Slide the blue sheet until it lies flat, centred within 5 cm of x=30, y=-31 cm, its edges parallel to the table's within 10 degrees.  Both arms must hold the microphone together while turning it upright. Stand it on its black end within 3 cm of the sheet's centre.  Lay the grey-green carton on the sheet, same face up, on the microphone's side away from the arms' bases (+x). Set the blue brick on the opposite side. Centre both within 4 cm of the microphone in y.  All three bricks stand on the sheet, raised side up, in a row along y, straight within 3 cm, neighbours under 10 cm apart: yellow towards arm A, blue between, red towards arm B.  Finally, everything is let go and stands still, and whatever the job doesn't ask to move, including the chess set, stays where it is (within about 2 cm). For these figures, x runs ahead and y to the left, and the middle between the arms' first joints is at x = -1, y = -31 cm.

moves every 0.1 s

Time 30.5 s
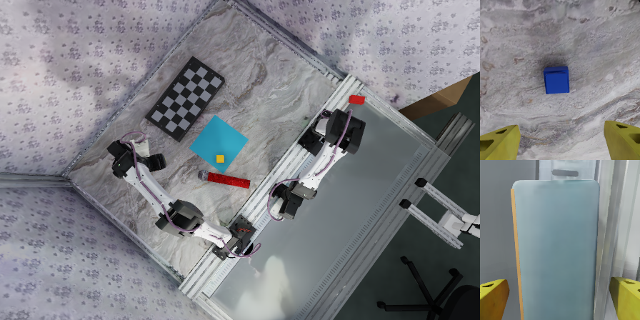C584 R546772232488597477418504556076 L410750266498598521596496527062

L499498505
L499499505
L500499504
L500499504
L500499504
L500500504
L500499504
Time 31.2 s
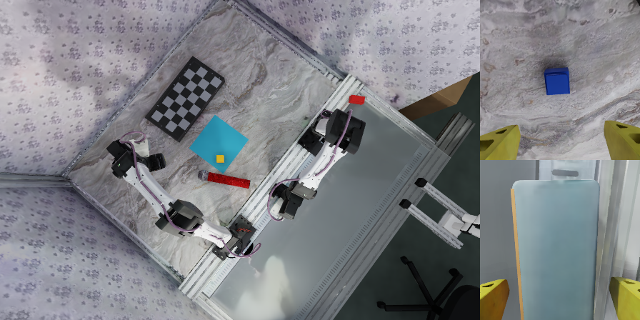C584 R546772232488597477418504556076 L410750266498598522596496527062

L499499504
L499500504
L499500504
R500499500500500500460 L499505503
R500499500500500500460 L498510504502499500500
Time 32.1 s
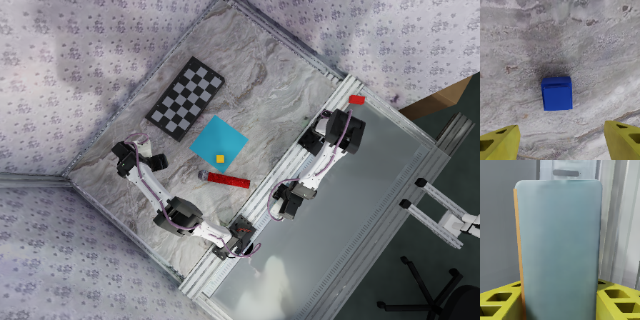C584 R546772232488597477418504556039 L410760267499598522596495529062

R500492500500500500462 L494542504502495501500
R500485501 L493532505502496502500
R498466503 L494521505502497502500
R496447504 L496514503502497501500
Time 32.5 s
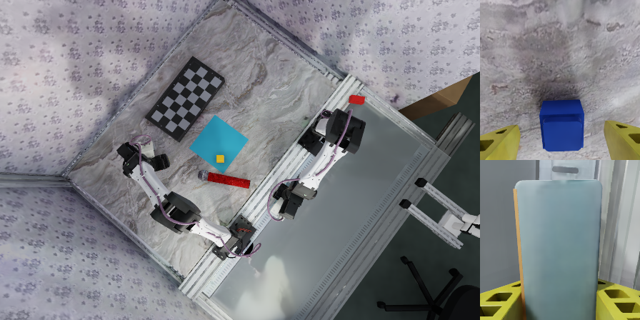C584 R547772232489597478418504556039 L409769268497597522595496530062

R485436518500500501490 L499510500
R474435533 L501509498
R464454557503500499490 L502508497
R462472572505498497490 L503508497
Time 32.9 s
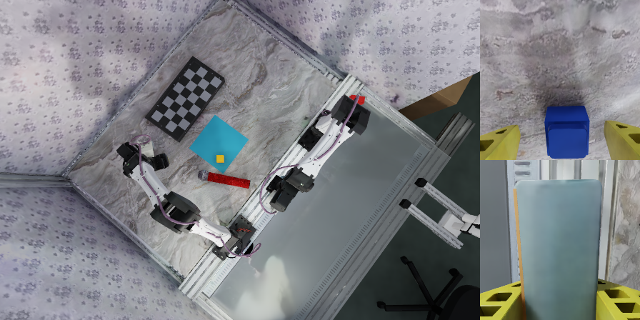C584 R535755242485596477421503561039 L408770269496597524595497531062

R462485570505496496490 L504508497499498498500
R463489564503494497490 L504508497499498498500
R462490555501492498490 L504508497499498498500
R457489551499491498490 L504507497
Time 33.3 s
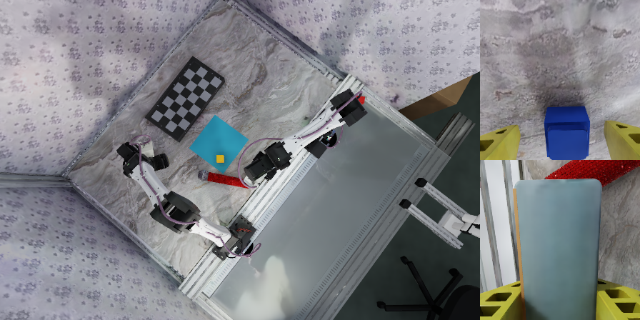C584 R519754265487598482423502564040 L408770269496597524595496531062

R449489546498492499490 L504507497
R444492542498492498490 L503507497
R443495540498492498490 L502505498
R442495539497492498490 L501503499
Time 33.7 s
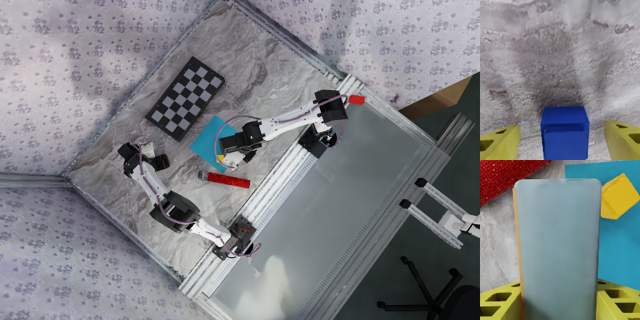C584 R500753280487597481423502564040 L408771268497597523595496531062

R442495538497493498490 L501502499
R443496537497493498490 L501502499
R444502536496494498490 L501502499
R445509536496495497490 L501502499
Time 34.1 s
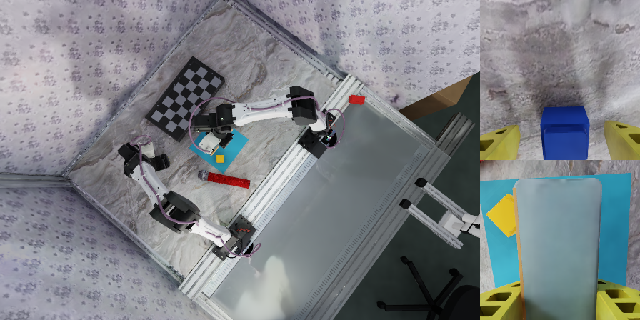C584 R474753296484597480422500563040 L408771268497597523595496532062

R460521528496495496490 L501502499
R475530519496496496490
R496537505496496495490
R501538498496496496490
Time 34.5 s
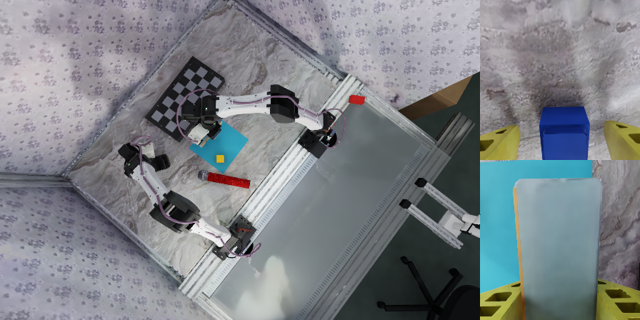C584 R465762304487597480422503563040 L408772268497597523595496532062

R501530494496496498490
R499526494496497500490
R498518494497498500490
R498512494497498500490
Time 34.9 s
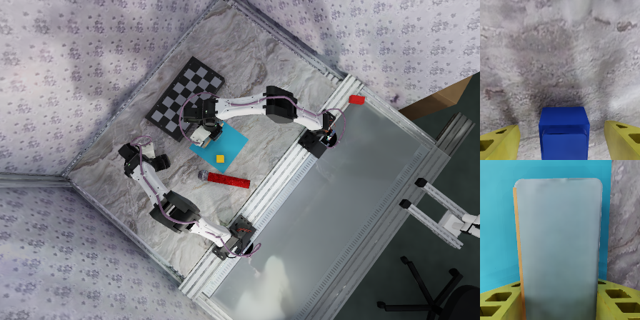C584 R466770304488597479421504561040 L409772268497597523595495532062

R497508495497499500490
R499507495497499500490
R501507495497499499490
R502508495497499498490
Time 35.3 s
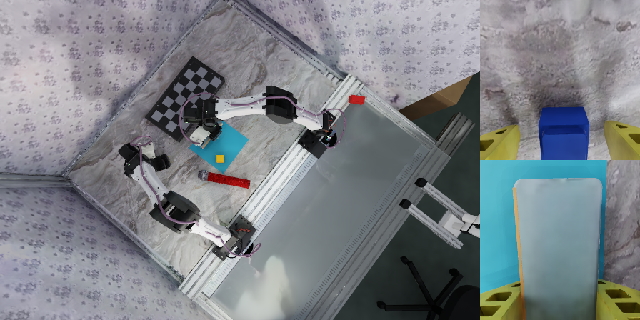C584 R465770304487597479421503561040 L409772268497597523595495532062

R502506495497499498490
R501506495497499498490
R501506495497499498490
R501505495497499498490
R501505495497499498490
R501505495497499499490
R501505495497499499490
R501505495497499498490
R502505495497499498490
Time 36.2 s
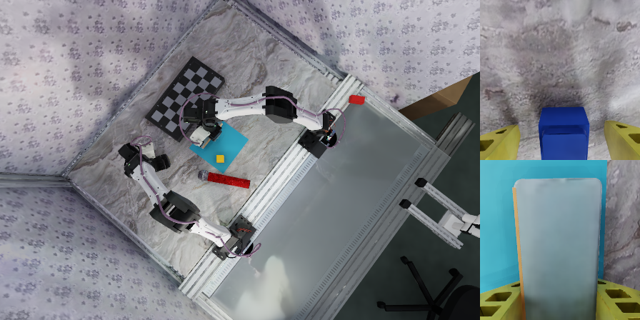C584 R465771304487597479421503561040 L409772268497597523595495532062

R502505495497499498490
R502505495497499498490
R502505495497499498490
R502505495497499498490
R502504496497499498490
R501502497
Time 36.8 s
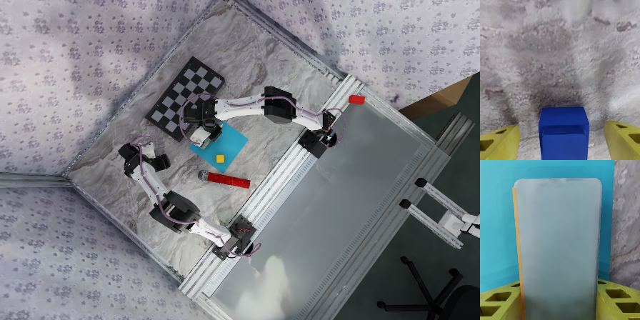C584 R465772303488597477421505561040 L409772268497597523595495532062

R500499498
R499497499
R499497499
R498497499
R499497499
R499497500
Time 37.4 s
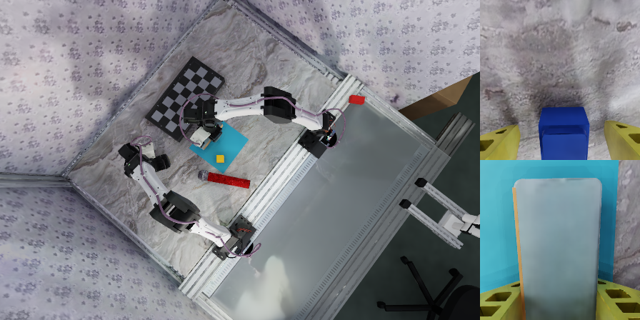C584 R465772303489596476421506561040 L409772268497597523595495532062

R499497500500499501521 L500499500500500501460
R499497500500499501521 L500499500500500500460
R499497499500499501519 L500499500500500501460
R500497500 L500499500500500500471
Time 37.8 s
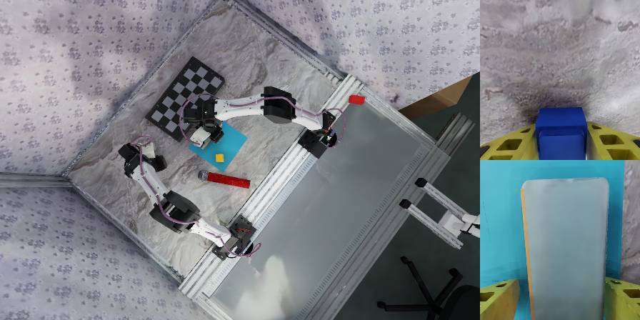C584 R465772303489596476421506561059 L409772268497597523595495532030

R500497500 L500499500500500500471
R500497500 L500498500500500500471
R500497500
R500497500
R500490500
R500483500
R500462501500500500500 L500491500
R500442501500501500500 L500484501
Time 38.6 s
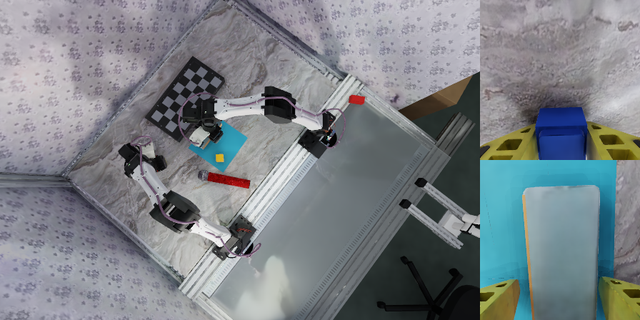C584 R464768303488596476421505561059 L409772268497597523595495532030

R516443515501507499500 L502465502501502501490
R536455529501513497500 L505447503501504501490
R557470544502528493500 L523439509501511501490
R561474557504541494500 L542436514502518501490
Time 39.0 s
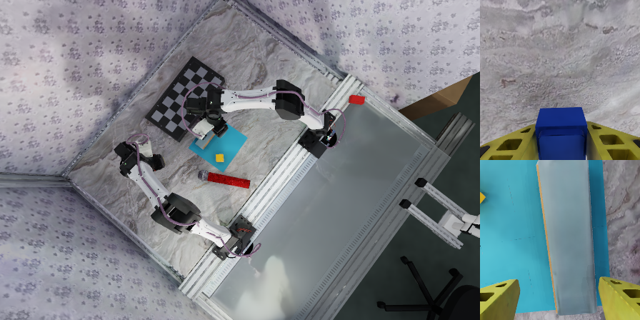C584 R474760310490597477430509571059 L410763268498597523595495530030

R553477558506547497500 L567448519501526501490
R542481554508548500500 L584462525501532500490
R534484551509548502500 L591479522499533499490
R534486550510548502500 L587490517498531499490
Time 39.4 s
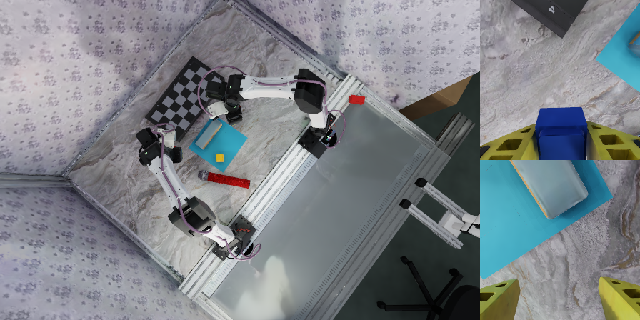C584 R489758323489598484463511592059 L430753277503597524600496504030

R536486550510548501500 L581492512499529500490
R538485551511548501500 L578490510501529500490
R540485550511549502500 L576487510503529501490
R543486549511549501500 L575486511504529501490
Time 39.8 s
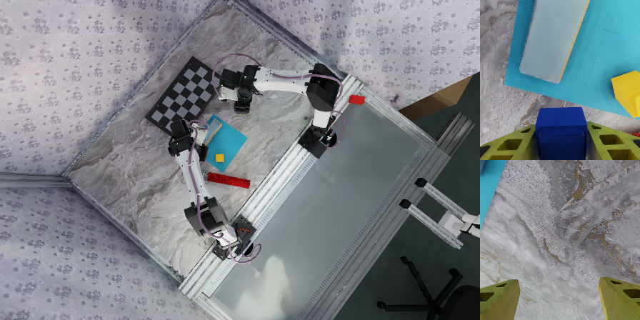C584 R503758337488599496513506599059 L458754281513598517595493471030

R545486548511549501500 L578493509504529501490
R546486547511548501500 L581499507504530501490
R548487544512547500500 L565513504504524501490
R549487541512546500500 L546522504505518500490
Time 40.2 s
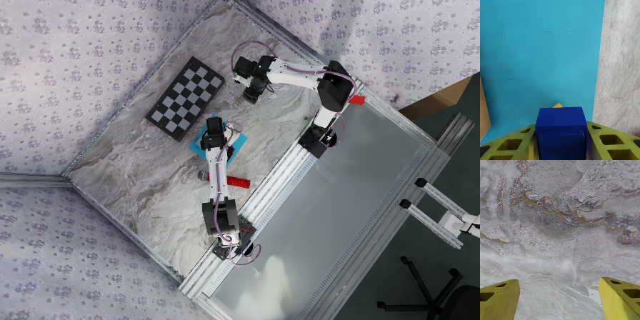C584 R516758349491599506555500583059 L483758282517598511583492445030

R552487539512547500500 L521528506506510500490
R556487538512548499500 L506531509506505501490
R559487536513549498500 L503525511506503501490
R561487532513548497500 L503522510505503501490
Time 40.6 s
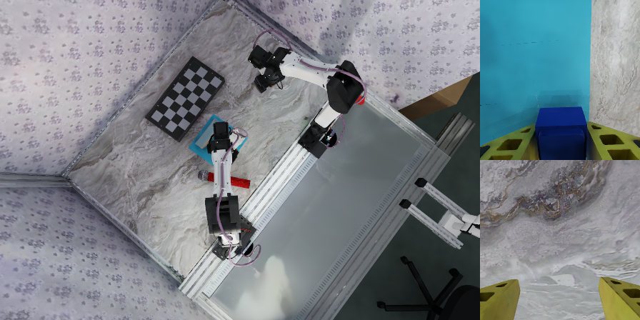C584 R529757359496599513583496555059 L485766281518598513581493442030

R563488528513547497500 L502516508503503500490
R566488524513547496500 L502511506502503500490
R568488519513547495500 L503507505502503500490
R568488515512546494500 L504506503501503500490
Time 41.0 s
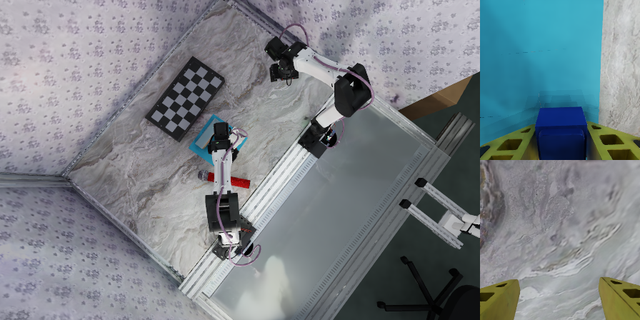C584 R548756368506598520600493506059 L485769283518597516581495442030

R570488510512546493500 L504505501500503500490
R574488506512547492500 L504504500500503500490
R575488499511547491500 L504505500500503500490
R575488495511546490500 L504505500499503500490
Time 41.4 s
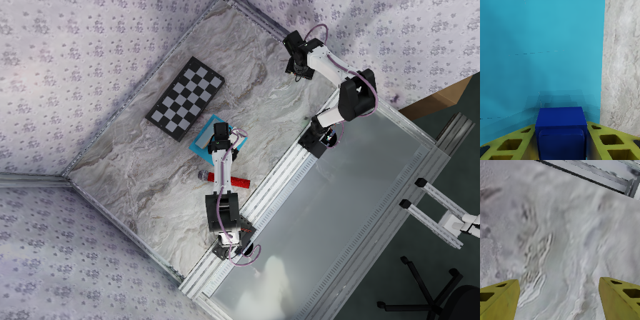C584 R567756372518596522591492460059 L485770283518597516581495442030

R575488490511546490500 L504504500499503500490
R575489486510546489500 L504504500499503500490
R572489480510545488500 L504504500499503500490
R569489476510544488500 L504504500500503500490
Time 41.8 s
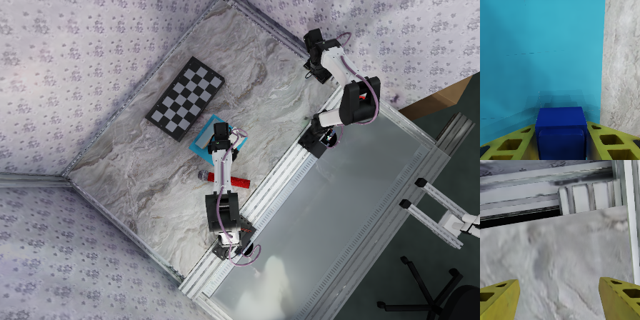C584 R587755370530594517564494423059 L485770283518597516581495441030

R568488470509543487500 L504504500499503500490
R568487467509544486500 L503503500
R570487461509544485500 L502503500
R571488455508543485500 L502502500
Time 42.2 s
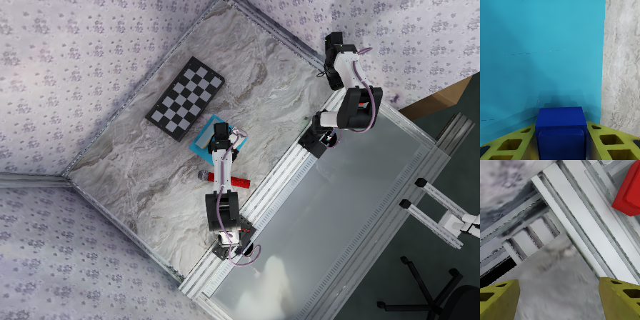C584 R606755363541591508523498403059 L485770283518597515581495441030

R568488453506535486500 L502501501
R563488456504526486500 L503501501
R549488468503514488500 L503501501
R537489477501505489500 L503501501
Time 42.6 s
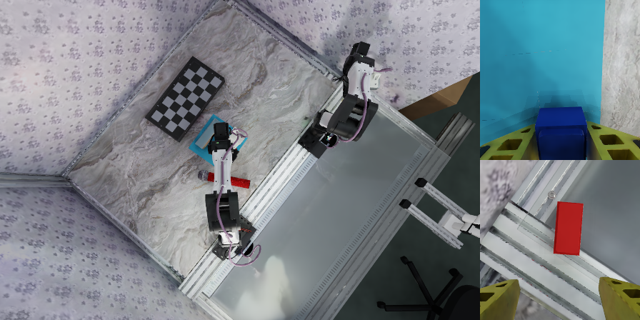C584 R623754350546589498492502400059 L485770283518597515581495441030

R524489488500500490500 L502501501
R516490493499498491500 L502501501
R511491495499499492500 L502501501
R510491494499500492500 L503501501
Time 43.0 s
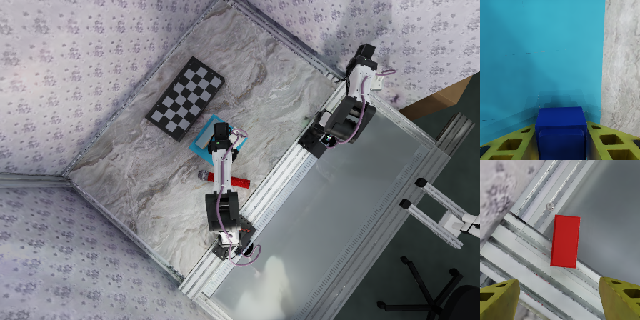C584 R626754350547588499495502400059 L485770283518597515581495441030

R509491494499501492500 L503501501
R509491493499501492500 L502501501
R509491493499501492500 L501501501
R509491493499501492500 L501501501
R509491493499502492500
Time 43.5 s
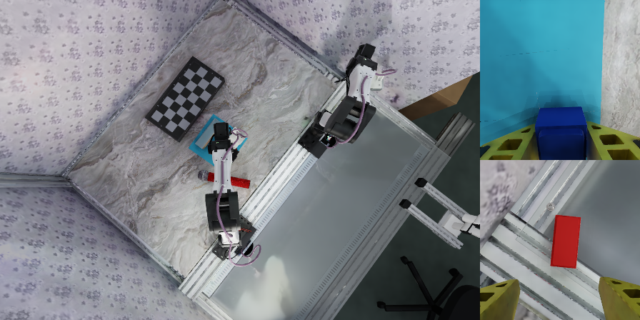C584 R626754350547588500495502400059 L485770283518597515580495441030

R509491493500502492500 L501500501
R509491493500502492500 L501500501
R509491493499502492500 L501500502
R509491493499502492500
R509491493499502492500
R509491493499502492500 L501499502
R509491493499502492500 L501499502
R508492494500502493500 L501499502
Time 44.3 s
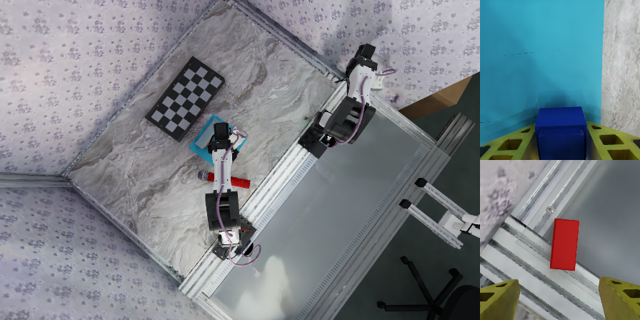C584 R627753349549587499495502400059 L485771283518597515580494440030

R507494495500501494500 L501499502
R505497496499501496500 L501499502
R504498497 L501499502
R504498498 L501499502
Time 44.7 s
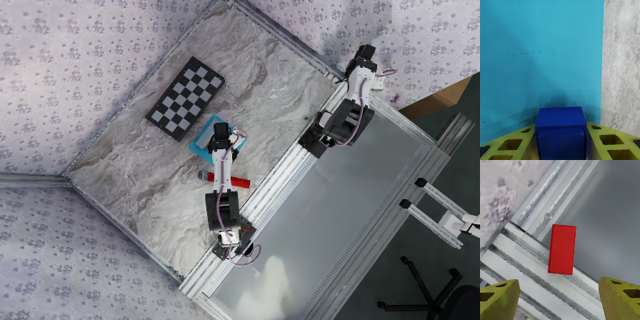C584 R628752349552586499494503400059 L485771283518597515580494440030

R503498498 L501499501
R503499498 L501499502
R503499498 L500499502
R503499498 L500499502
R505503498499502499500 L500499501501500500523
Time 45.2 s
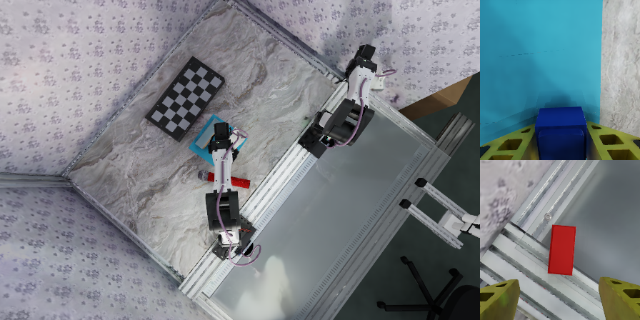C584 R628752349552585499494503400059 L485771283518597514580494440030

R507508498499503499500 L500499502501500500523
R511521497499505499500 L500499501501500500520
R514532498499507499500
R517539499499507499500 L500492500
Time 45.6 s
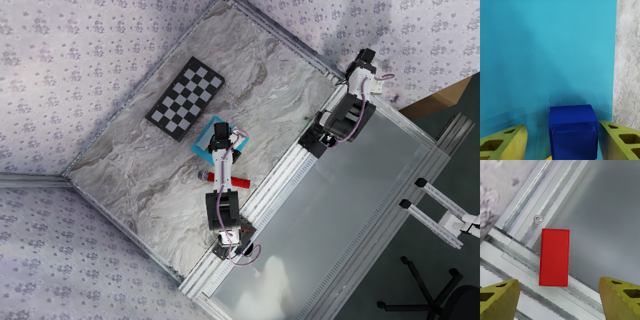C584 R630759346551586494489500401059 L485771283518597515580495440051

R520538502501506498500 L500485499
R520530506503503497500 L500469500500498500500
R518523508504501497500 L500455499499496500500
R514514509504499497500 L501452493498484499524
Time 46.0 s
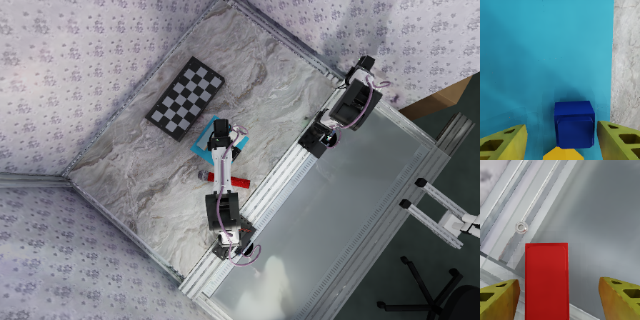C584 R634768345551586491484499401059 L485767286518597516580495440051

R510510508503499498500 L501455486496472498524
R506506506 L501463475494461498512
R503505504 L500469471493455498500
R501504502 L499474469493453499500
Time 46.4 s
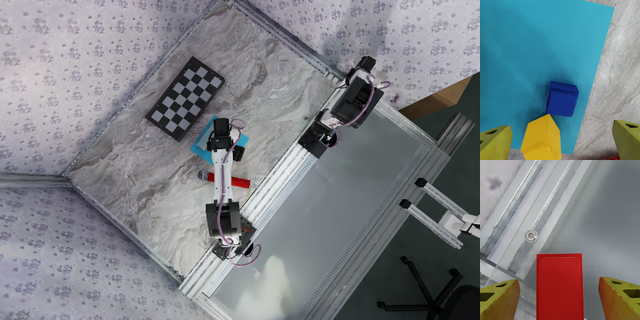C584 R636770347553585494484503401059 L487757283516597517593491464075

R500504500 L498477467493452499500
R500504499 L497482464493451500500
R499504499 L497485462492451500500
R499504499 L496487462492451501500
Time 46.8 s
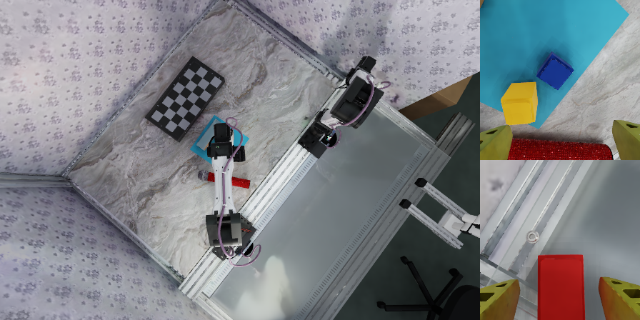C584 R637770347553584494484503401059 L490752275511598518598487513075

R499504499 L496487463493451502500
R499504499 L496488463493451503500
R499504499 L495488463493451503500
R499504499 L493488462493449504500
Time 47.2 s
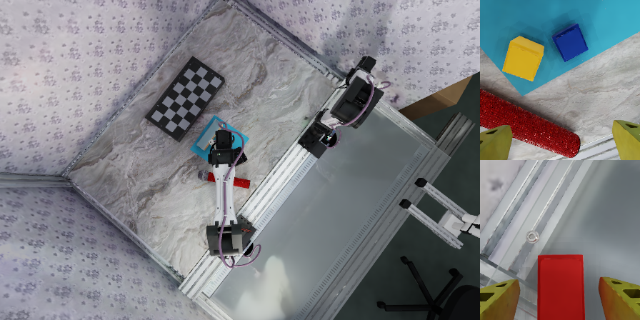C584 R637770347553584494484503401059 L492749268505599516583487554075

R499504500 L492489460493447505500
R499504500 L493490460493448505500
R500503500 L493491461493450505500
R500502500 L492491462494454506500
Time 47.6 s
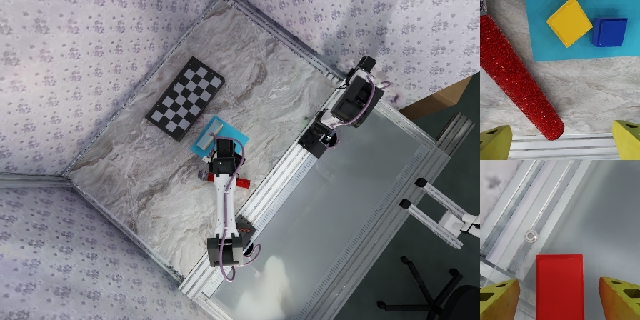C584 R636770347553585494484503401059 L494747262499599512550490586075

R500502500 L492492461494457506500
R499502500 L492493464494468506500
R499502500 L491494468495477506500
R499502500 L491496475495486506500
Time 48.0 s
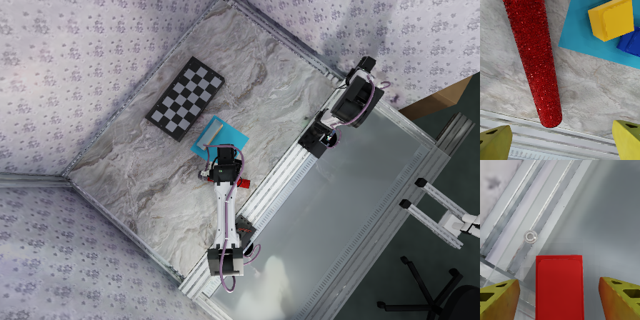C584 R637770347553585494484503401059 L495745257496600509524493597075

R499502501 L491498479496491506500
R499502500 L491498482496495506500
R499502500 L491498483497496506500
R499502501 L491498483497497506500
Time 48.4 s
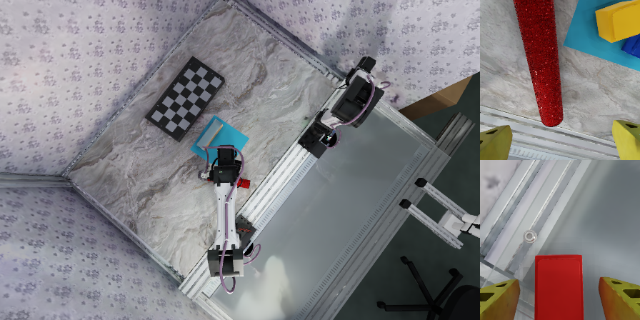C584 R636770347553585494484502401059 L495745256496600508521493598075

L491498483497497506500
L491498484497497506500
L491498484497497506500
L491498484497497506500
L491498484497497506500
L491498484497497506500
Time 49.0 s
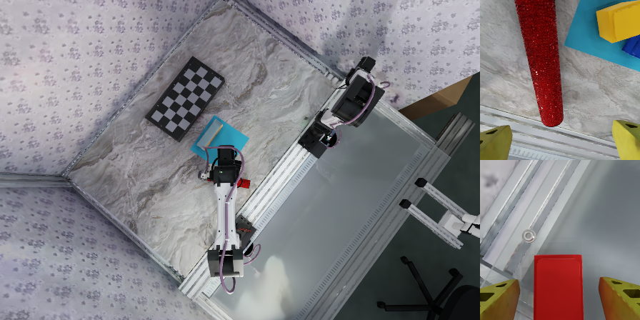C584 R636771347553585493484502401059 L495745256495600507520494598075

L491498484497497506500
L491498484497498506500
L492497486497498505500
L495498491498499503500
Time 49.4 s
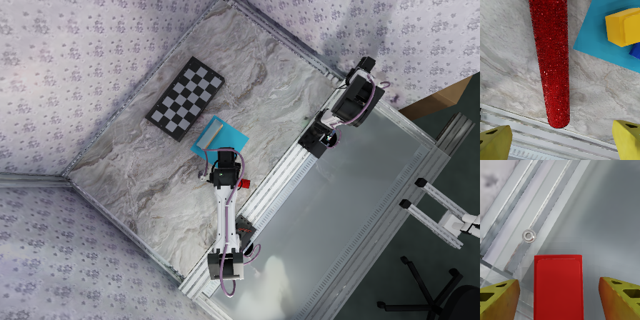C584 R636771347553585493484502401059 L493744253492600506519495598075

L496500494498499502500
L497500495
L497500495
L497500495
L497500495
L497500495
L497500495
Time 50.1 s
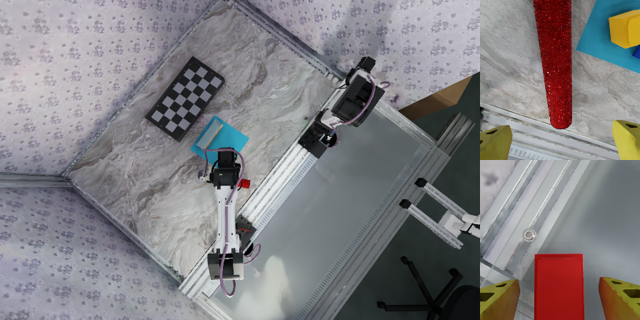C584 R636771347552585494485502401059 L493745253491599505519497598075

L498500496
L498499498
hold
hold
hold
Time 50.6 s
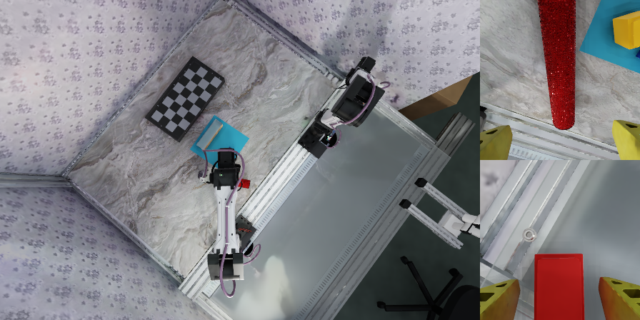C584 R636771347552585494485502401059 L493745252491599504519498598075

R500500500500500500460 L500505500
R501499500500500500460 L500511500
R501499500500500499460 L500527500501498500500
R500499500500500500471 L499538505503497500500
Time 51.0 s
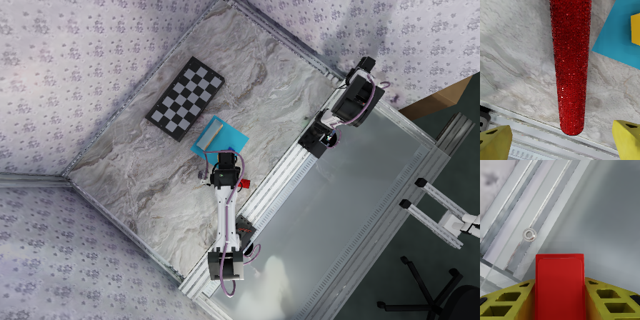C584 R636771347552585494485502401030 L493750248491600500518502598075

R500499500500500499471 L499547509504497500500
R501499500500500499471 L500551515506498500500
R498492500 L500546518506498500500
R496485500 L500540519506499500500
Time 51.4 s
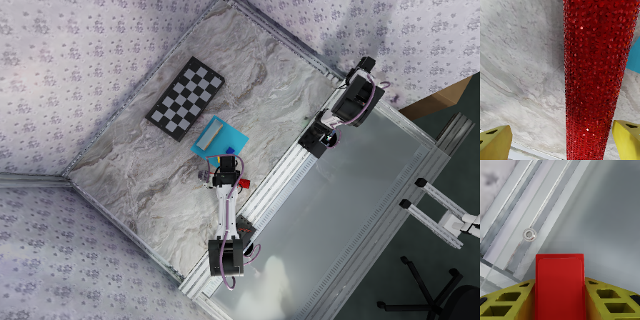C584 R636771347552585494485502401030 L493764247491600499516503599075

R488471503500498500490 L500526520507499500500
R482457507500497500490 L500519516506499500500
R464459516498485502490 L500511514505499500500
R446470520495475506490 L500508511504500500500
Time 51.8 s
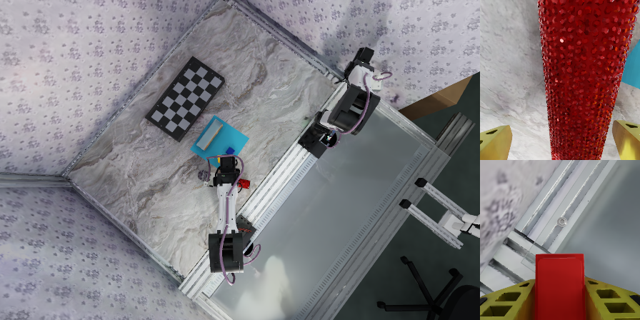C584 R629760355553585503498505400030 L493768249490599503515499599075

R440487515490467508490 L500507509
R444494510489465509490 L500507507
R450495508490464508490 L500507506
R451494510492461507490 L500507506
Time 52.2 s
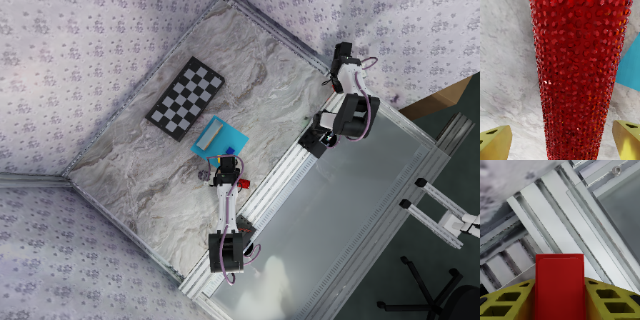C584 R611760361543589514535498406030 L493768250490599504515498599075

R450493510493459506490 L500506506
R449493509493458506490 L500506506
R449493507494457506490 L500506506
R449493505494457505490 L500506506
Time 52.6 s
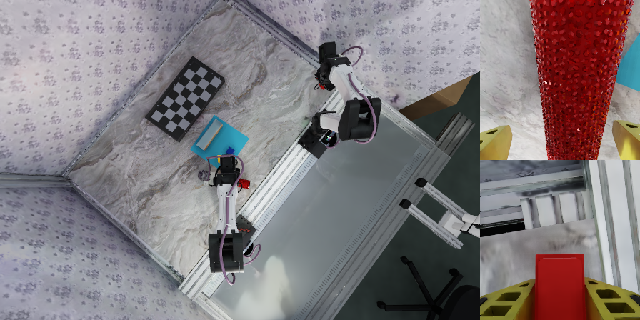C584 R594760364529593524572496430030 L493768250490599504515498599075

R449493502495457505490 L500506506
R448492500495457505490 L500506506
R448492497496457505490 L500505505
R447491496497456505490 L500503504
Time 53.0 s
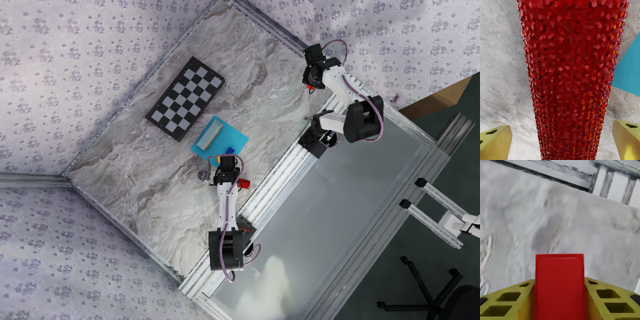C584 R577761364513595528595496468030 L493769251490599504515497599075

R447492493497455505490 L500502502
R447491492498455505490
R447491489499456505490
R447492487499456505490
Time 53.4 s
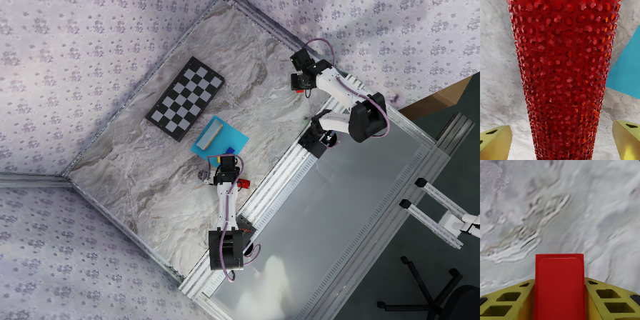C584 R562760359498597526599499514030 L493770251490599505515496599075

R447492485499456506490
R447492485500456507490
R446492482500455507490
R446492480500454508490
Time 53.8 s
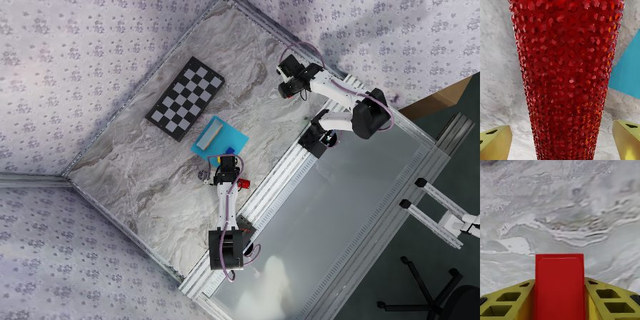C584 R548761352485597518583502555030 L493770251490599505515497599075

R446492477500454509490
R447492475501454509490
R449491472501454510490
R450490470500455510490
